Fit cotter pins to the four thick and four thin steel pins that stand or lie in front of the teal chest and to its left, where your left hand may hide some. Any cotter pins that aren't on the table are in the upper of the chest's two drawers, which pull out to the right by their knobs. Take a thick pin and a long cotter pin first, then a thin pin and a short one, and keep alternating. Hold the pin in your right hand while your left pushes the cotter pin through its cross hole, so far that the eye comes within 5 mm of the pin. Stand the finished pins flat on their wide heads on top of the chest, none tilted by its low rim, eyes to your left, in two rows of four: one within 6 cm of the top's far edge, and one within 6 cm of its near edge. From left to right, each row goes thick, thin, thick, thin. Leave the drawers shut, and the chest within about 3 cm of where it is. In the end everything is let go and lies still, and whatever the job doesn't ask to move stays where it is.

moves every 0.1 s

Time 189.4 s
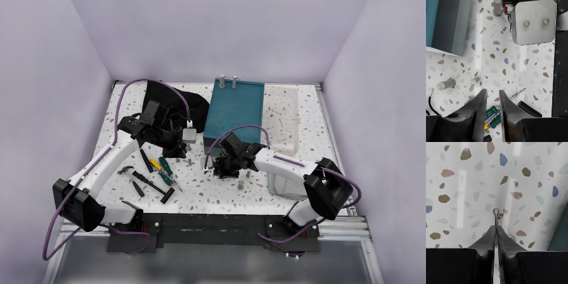C560 R507729343444583498486494599004 L476696352571570502503501400014

R477510505505497504497
R477513503504497504497
R480514501503497503497
R483508502503498503497
R484503504502499504497
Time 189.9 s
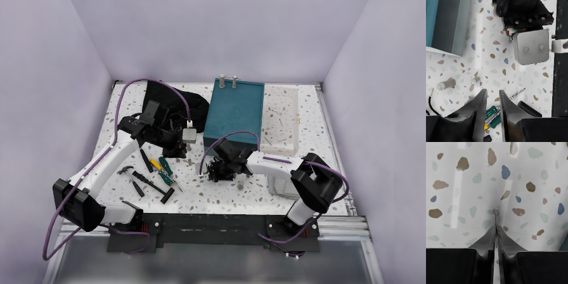C560 R502736343444583498482491598004 L476696352571570502503501400014

R485501505502500505497
R487502504501501505497
R488502503501500504497
R488502502500500504497
R488502503500500504497
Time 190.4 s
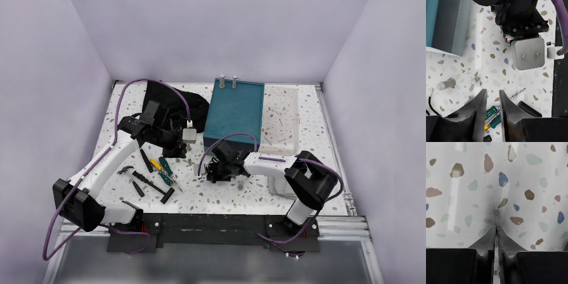C560 R500739344443582498482489598004 L476696352571570502503501400014

R489501503500501504497
R491498501500501504497
R492496501500501503497
R492494501500501503497
R492494501500501503497
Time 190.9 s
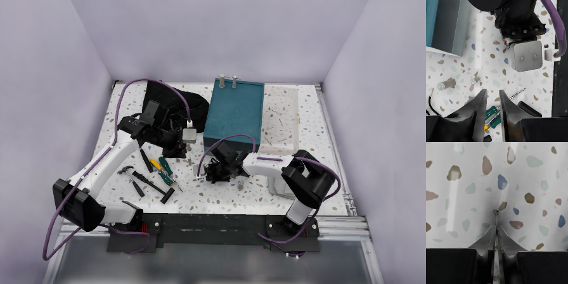C560 R499741344442582499482489598004 L476696352571570502503501400014

R493494501499501503497
R494494501
R495495501
R495495501
R495495501
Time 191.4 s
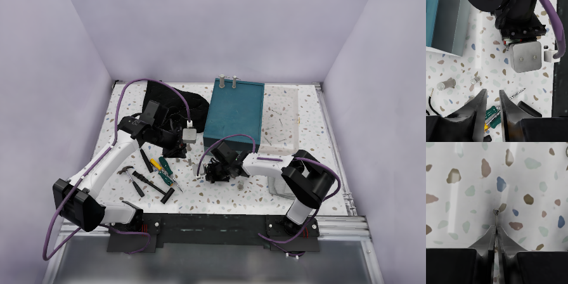C560 R499740344442581499483489598004 L476696352571570502503501400014

R496495501
R496495501
R496496501
R498497501
hold
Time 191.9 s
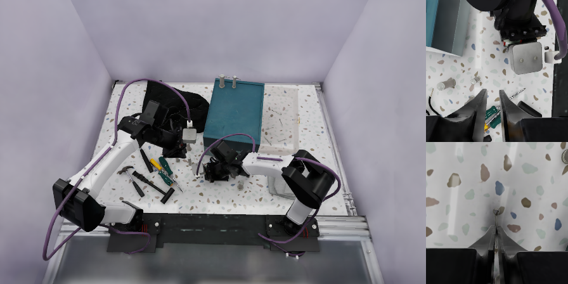C560 R498739344440580499483489598004 L476696352571570502503501400014

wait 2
R500504500
R501508500501500500497
R501510500
R502512500
R504512498
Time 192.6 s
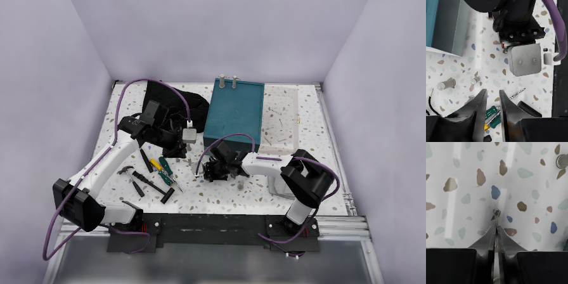C560 R496739345438579500483487598004 L476696352571570502503501400014

R506512497
R507511496499500497497
R508511495499500497497
R508511495499500497515
R508511495499500497515
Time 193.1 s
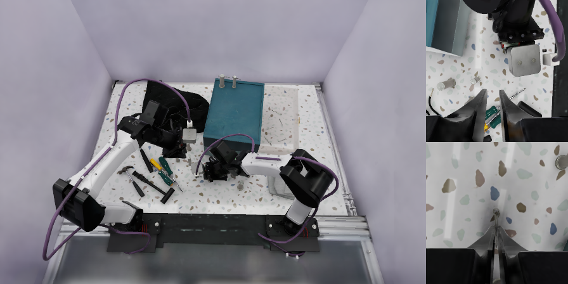C560 R496740345438579500483487598010 L476696352571570502503501400014

R507510496499500497513
R506508497
R503504499
R502501500
R502501500
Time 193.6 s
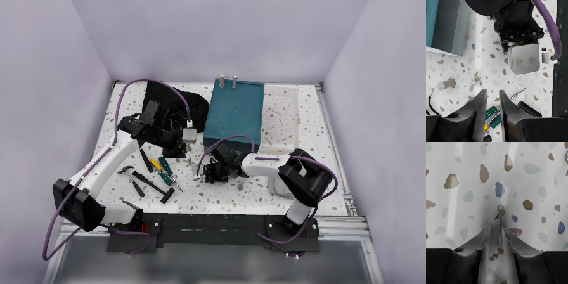C560 R497742345440580499483488598017 L476696352571570502503501400014

R502501500
R502501499
R502498500
R502495500
R502493499
R502490499
R506481495500505501500
R510472491499511503500
R515465487500517508517
R517462486501523511517
R518465486502526512512 L508509497500499499500
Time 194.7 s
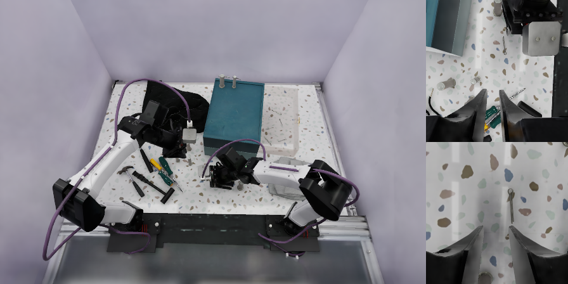C560 R504735339437577508496487599034 L476696352571570502503501400014

R515467489503528513500 L515520494500498498500
R512470493503528513500 L522531492500497497500
R511473496503527512500 L527533492501496496500
R509476500503524511500 L527525499503494495500
R509479499503524510500 L529524503505493494500
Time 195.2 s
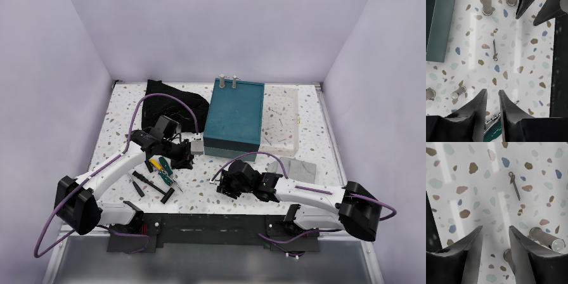C560 R510727332434570527523484596034 L482710347572570501505496400014

R510480498503524509500 L530524504505492493500
R511481497503523509500 L531525503505493493500
R513483497503524508500 L532525503505493493500
R516486497502525507500 L533525505506492493500
R517489496502525506500 L532527505505492493500
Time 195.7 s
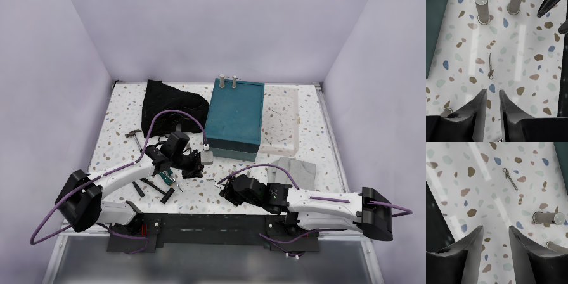C560 R512722327435563543543483589034 L491724343574567505510497400014

R519491496502527507500 L530530505504492493500
R521493496502530508500 L528530507505492493500
R520494500502527507500 L524521509505493493500
R522497504502529508500 L519517509506495494500
R524500507503531509500 L516513511506496493500
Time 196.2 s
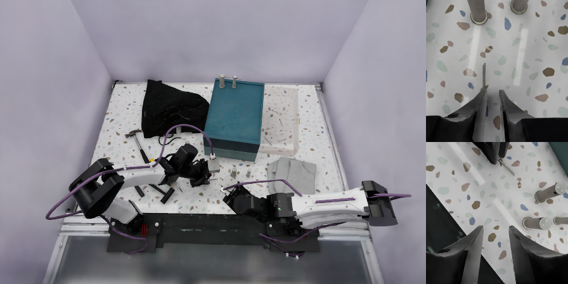C560 R517722322444558558563485576034 L497737342575565510515497401014

R526505510504533511500 L513508509505497494500
R527509511505533512500 L510504506504498496500
R528514519507534513500 L509496505504499496500
R527515522508534514500 L508493504504499497500
R523514524509532514500 L506495502503499498500
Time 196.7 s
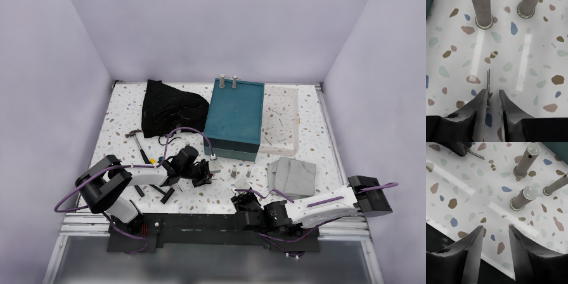C560 R526730323461552576585488551034 L498740344577563512517499401014

R517509523510528515500 L505497501
R513505521510523514500 L504497501
R507499517509517513500 L502498502
R501496515508514512500
R498495514508511511500
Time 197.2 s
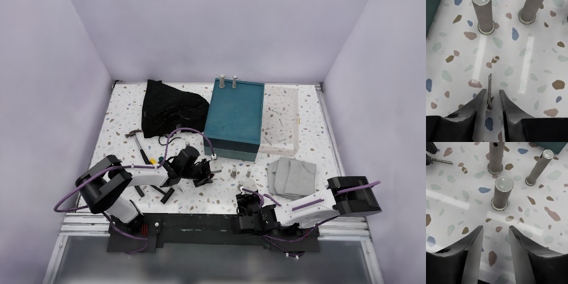C560 R530736327474544586594493532034 L500739344578562514517501402014

R498496514508510509500
R499496515508509508500
R499495515508509507500
R499496515508509507500
R499495513507508506500
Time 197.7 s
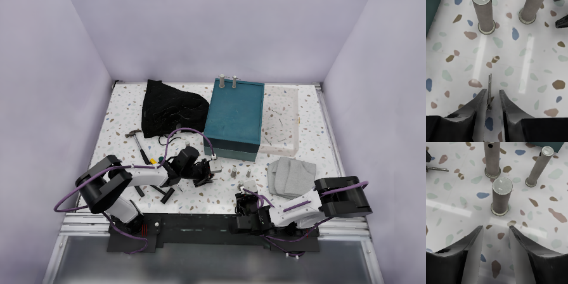C560 R529739329477540589596497526034 L500739344578562514518501402014

R500493512506506505500
R500490510506505504500
R501490509506505503500
R502489508506504502500
R502490508505504502500
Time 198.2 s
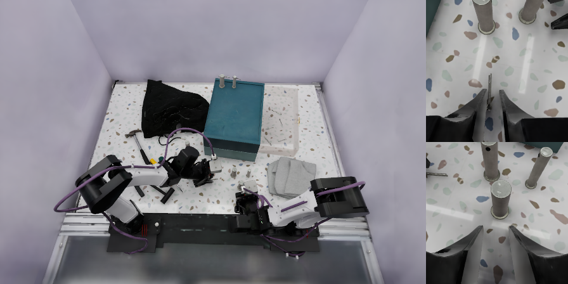C560 R529739330478538590597499524034 L500739344578562514518501402014

R502491507504504501500
R501493505503503501500
R499495502
R498496500
R498497499
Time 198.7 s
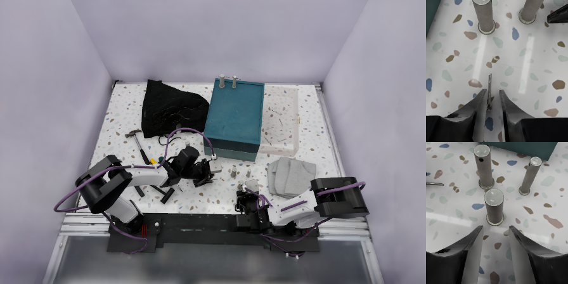C560 R530737332481534592598499521034 L500739344577562514518501402014

R497498499
R498499499
hold
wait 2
L497497501500503500500
L495493504500506500500
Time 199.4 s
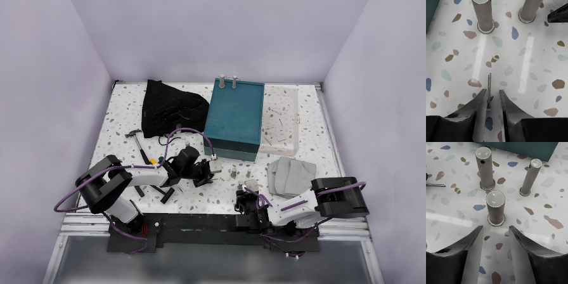C560 R530736332481534592598499521034 L499739344577562513517500401014

L494495504500508500500
L496496507501508499500
L501495508502508498500
L504493508502507497500
L506493508502505497500
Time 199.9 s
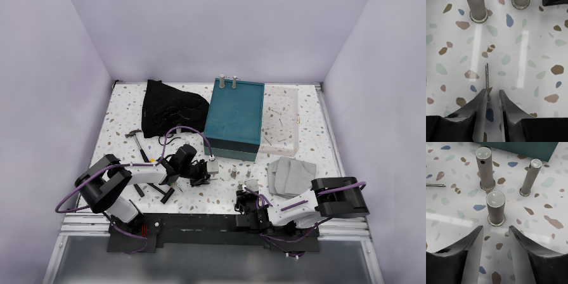C560 R530736332481534592598499521034 L496741343577563507509499400014

L506493508502503497500
L506494508502502498500
L506494508
L505494508
L505494507
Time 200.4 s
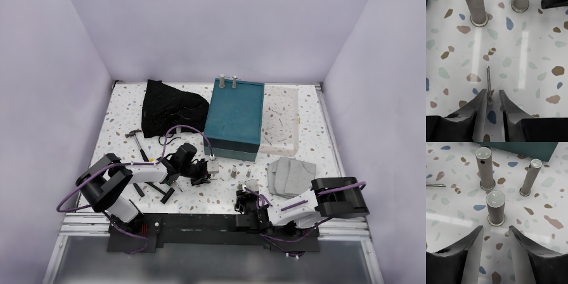C560 R530736332481534592598499521034 L497740344578562506508500400014

L503496505
L501499502
hold
hold
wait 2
R498503504 L497502498499497500500
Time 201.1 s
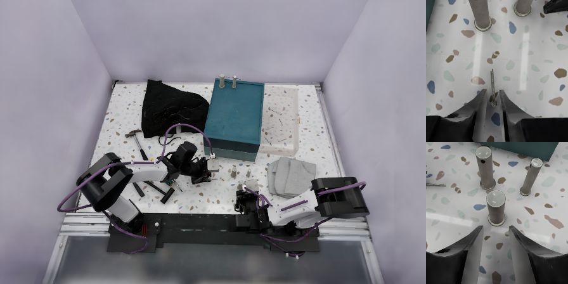C560 R530737332481534592598499521034 L498739345579562506507500400014

R498504509 L495503497499494500500
R498506513 L493507497499493500500
R501509516 L492510497500492500500
R501510514 L494512498501493500500
R500509512501498497500 L497512499501495500500
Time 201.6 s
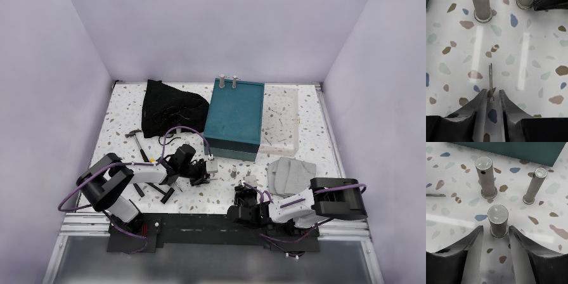C560 R528737337481534592598502519034 L496741345578562509511499401014

R500508508501498498500 L498509501501496499500
R501506504 L497508500501496500500
R503505502 L496507498500497501500
R505505501 L496507496499497501500
R507507501500500497500 L495507497499497502500
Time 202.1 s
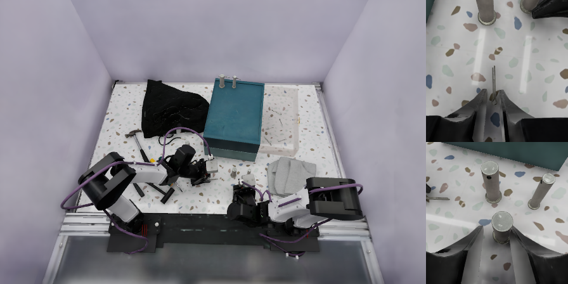C560 R526737338479533592598502521034 L497742346579560510512501401014

R508507501499500497500 L495507497499497502500
R507506501499500497500 L495507497499497502500
R505504501 L495507497499498502500
R502502500500500499466 L495507496499499503500
R501501500500500499466 L495506496499499503500
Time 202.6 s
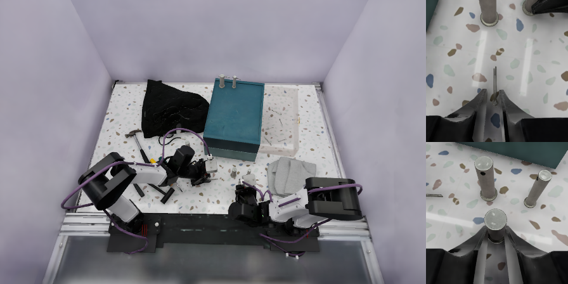C560 R528739338480534592598500521020 L497742346580559512514501401014

R501501500500500499479 L495507496499500503500
R501501500500500499481 L494507496498500503500
R501501500500500499481 L495507496498500503500
R501501500500500499481 L495507495498500503500
L495507495498500503500
L495506496498500503500
L495507496498500503487
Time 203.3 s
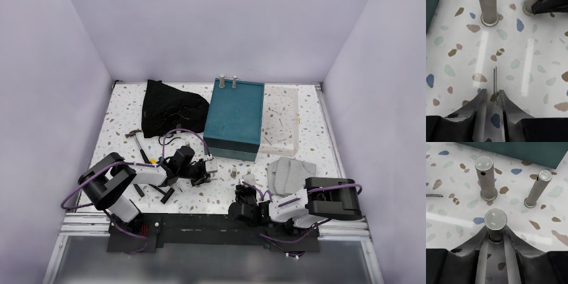C560 R528739338480534592598500521020 L497742346580559513515501401011

L495507496498500503487
L494506496498500503493
L494506497498500503500
L494506497498500503500
L495506497498500503500
R500488500501500500490 L495505498
R498476499 L496505497
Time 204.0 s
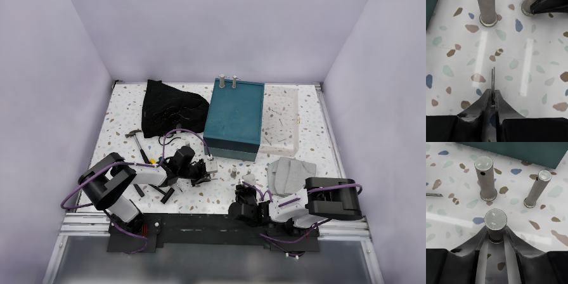C560 R529739338480535592598499521020 L497742346580559512515501401003

R490464499504499504490 L496501498
R477452500507499510490 L496497497
R471452500508499513490 L496495498
R468450501511500514490 L497491496497500502498
R466446502513502516490 L501486496495501502498
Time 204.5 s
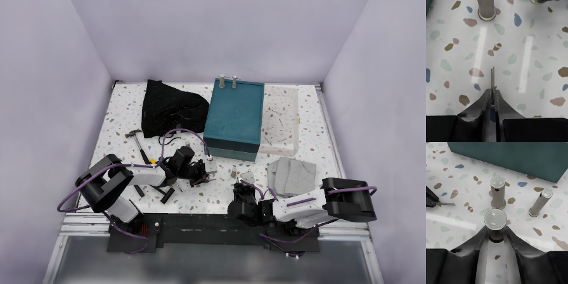C560 R524730337476531592597501525020 L495742345578562512515500401003

R469449503512503517490 L503485498495501501498
R469449503511503518490 L504475499490500500498
R472451503511503518490 L505465499486499499498
R478458502509503516490 L505457497480499497498
R482464501506503514490 L508449499478498494498
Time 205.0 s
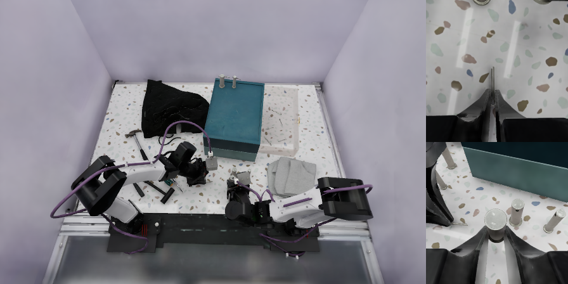C560 R517722338473520594596506526020 L492739342571571503519485403003

R486469501504503513490 L513448498477499492498
R488473501503503512490 L517450495477500492498
R489475501503503511490 L518459495483502491498
R490476500503503511490 L516465494483502492498
R491479500502502510490 L514469495484501493498
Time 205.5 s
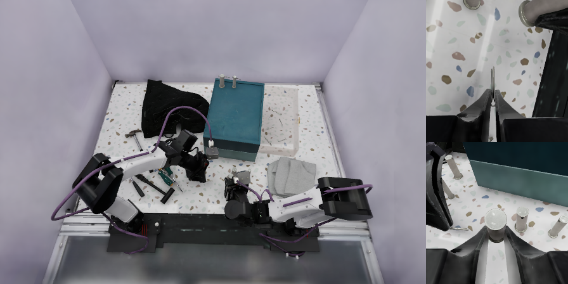C560 R515717338474516595596511524020 L492730340569572488523463410003

R494486500501501507490 L515467498485501492498
R498492500501501504490 L517467503490501490498
R500496500 L516468503491501490498
R500498500 L515469503491501490498
L516467504490500490498
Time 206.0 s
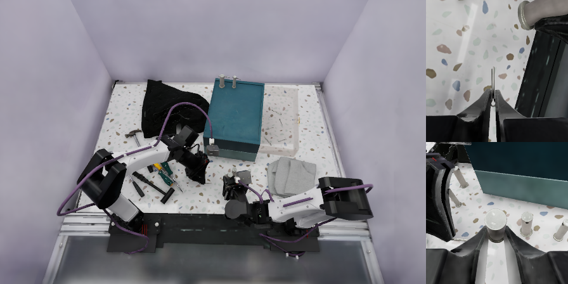C560 R514714339475513596596516523020 L492727337567571478526450417003

L516466505490500490498
L516469505493500490498
R500502499 L516472506496501489498
R500502499 L515475507499501489498
R500502499 L516476509500501489498
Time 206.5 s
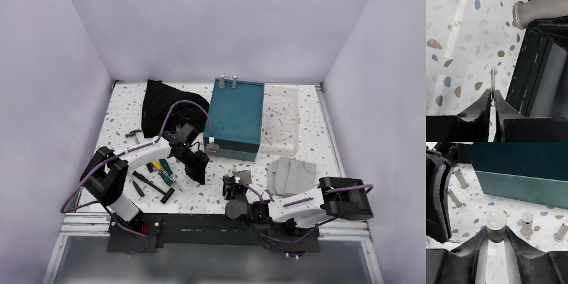C560 R514714339475513596596516523020 L491725336566570472527443422003

R500502500 L517476511501501488498
R500502500 L518476512502501488498
R500502500 L516478510502501489498
L512485506502501491498
L507491502501500494498
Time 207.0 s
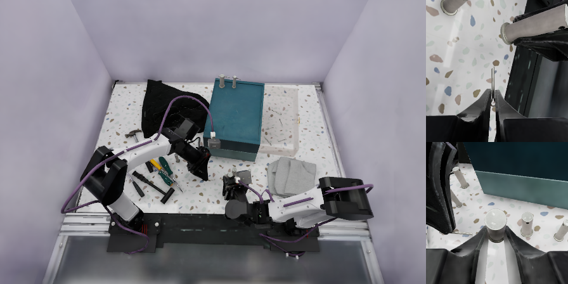C560 R514714339475513596596516523020 L495720338571564472522442422003

L503496501501500497498
L501498501
hold
hold
hold
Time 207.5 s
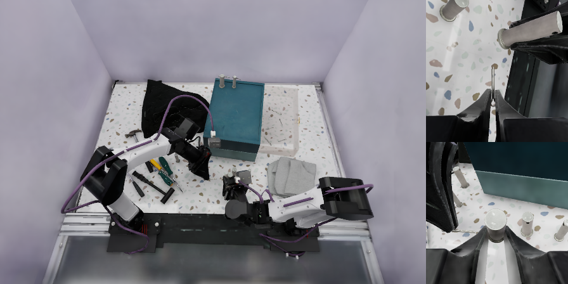C560 R514714338474513596596516523020 L496719339573563472521441422003

hold
hold
hold
hold
L499501499
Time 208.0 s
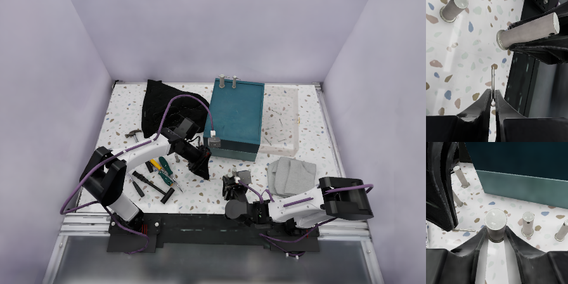C560 R514714338474513596596516524020 L496719339573563473521442421003

L499502499
L498502499
L499502499
L499502499
L499502499
L499502499
L499502499
L493489499495498500498
L488476499491496499498
L495460496485499499498
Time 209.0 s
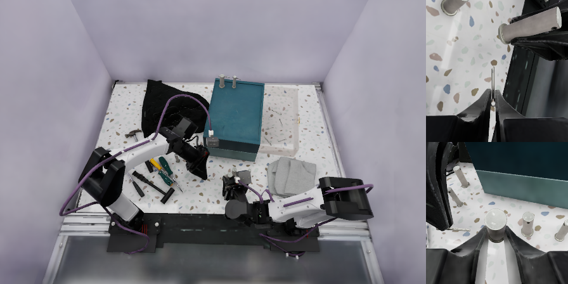C560 R514714338474513596596516524020 L493717339572563472524440424003

L508444494481502497498
L517451492482505496498
L515471488482505498498
L509491484482505501498
L509495485485505501498
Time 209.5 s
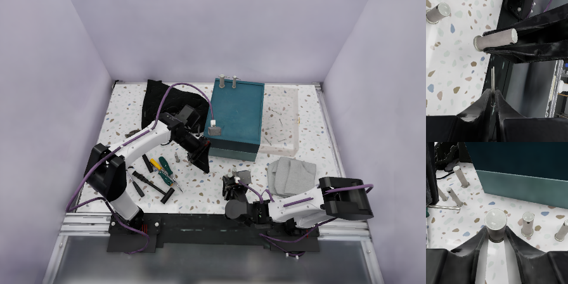C560 R514714338474513596596516524020 L497705339572558463522430433003

L512491490488505499498
L513488493491504498498
L513489494491504497498
L510491495492503498498
L508494495493502498498
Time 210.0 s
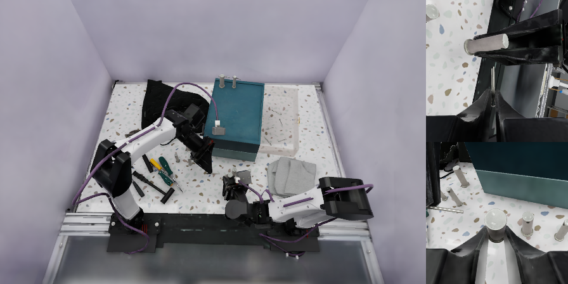C560 R514714338474513596596516524020 L499703338571556458521426436003

L506495496495502498498
L506494496496502498498
L506495496496502498498
L506495497496502498498
L506495498496502498498
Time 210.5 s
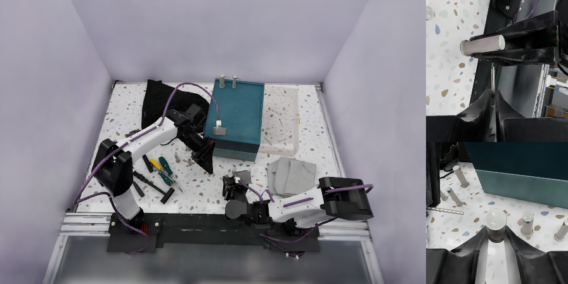C560 R514715338474513596596516524020 L500702337571555456520424438003

L503497499497501498498
L501499499
hold
hold
hold
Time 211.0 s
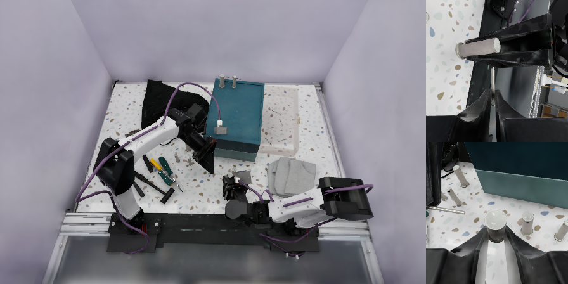C560 R514715338474513596596516524020 L501702337572552454518422440003

hold
L502502499
L505502499501499501498
L508503498
L507503498
L507504500
L507505501501497502498
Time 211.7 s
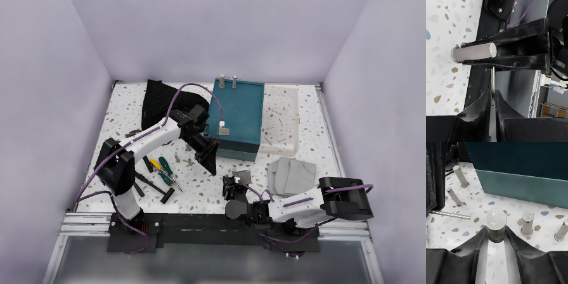C560 R514715338474513596596516524020 L503701336571552453518422440003

L507505501501497502498
L505506501501497502498
L502506501502498502498
L500506502502498502498
L499505502502498502498
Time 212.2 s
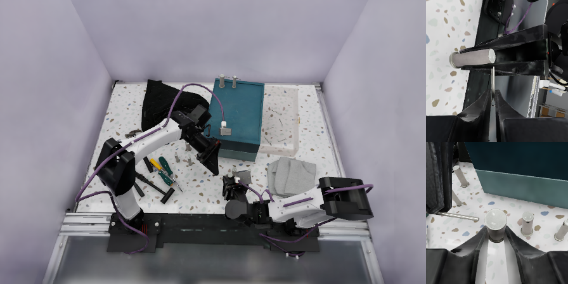C560 R514715338474513596596516524020 L505701336572552454518421441003

L499505502502498502498
L499506501502498502498
L499505501502499502498
L499502501
L500498501
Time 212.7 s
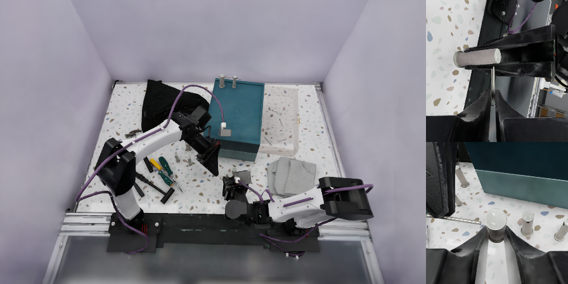C560 R514715338474513596596516524020 L505703336571553455521422441003

L500498501
L500497500
L500498500
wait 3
L500498502
L501498505500499500498
L501498504
L501498504
L501498504
L501498504
L501498504
L501498504
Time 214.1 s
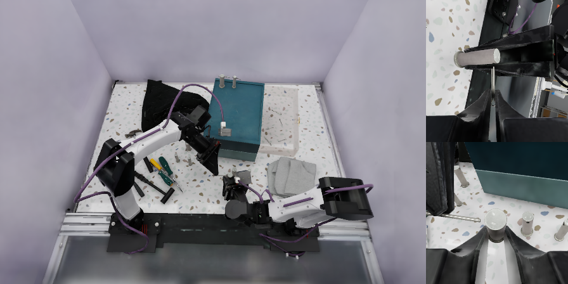C560 R514715338474513596596516524020 L505702336572554456521423440003

L501498503
hold
hold
L499502500
L499502500
L499502500
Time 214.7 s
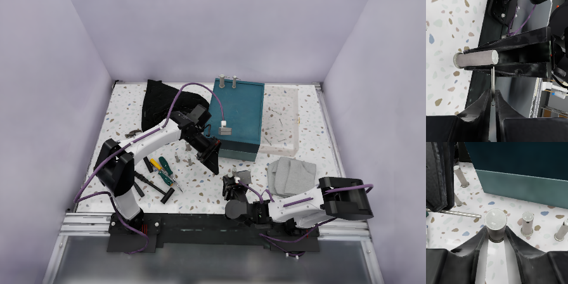C560 R514715338474513596596516524020 L505702336572554456521423440003

L500502500
L500502500
hold
hold
hold
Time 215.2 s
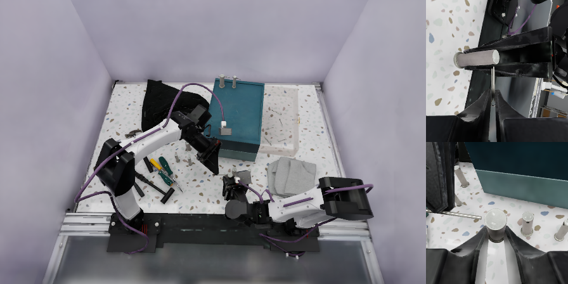C560 R514715338474513596596516524020 L505702336572554456521423440003

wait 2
L503501499
L506502499
L506502499
L505501501
L504500500
L504500500
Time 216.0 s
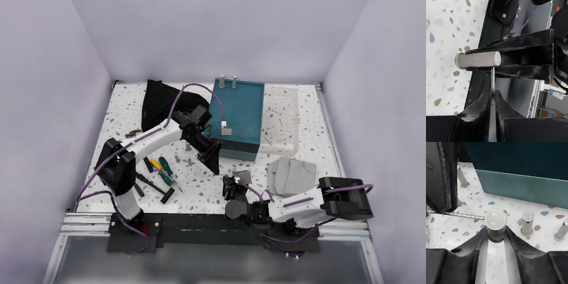C560 R514715338474513596596516524020 L506703337572554456522422441003

L504500500
L504500500
L503500500
L502499500
L502499500
hold
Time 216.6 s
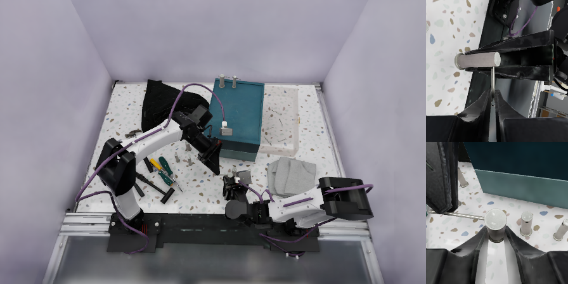C560 R514715338475513596596515523020 L506703337572554456522423440003

hold
hold
hold
R498499499
R498499499
R498499499
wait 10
L497499501
L494499501
L494499501
L494499501
L495499500
L495499500
L495499500
L495499500
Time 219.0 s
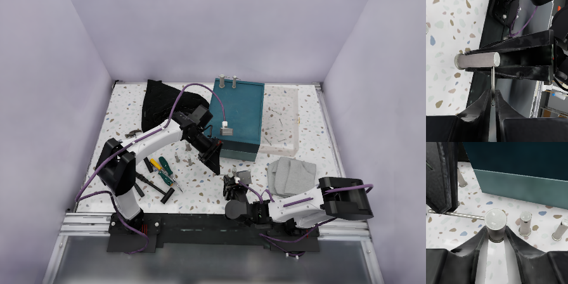C560 R514715338475513596596515523020 L506703337572554456521423439003

L496499499
L496498499
L497498499
L497499499
L498499499
